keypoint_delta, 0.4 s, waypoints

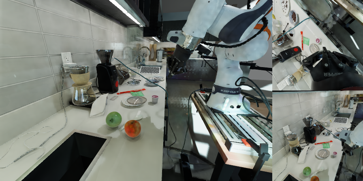R 178 132 580, -18 87 45, 43 48 -76, 0. Camera 340, 0 35 94, 100 0 0

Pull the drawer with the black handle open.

R517565466473486507481483526
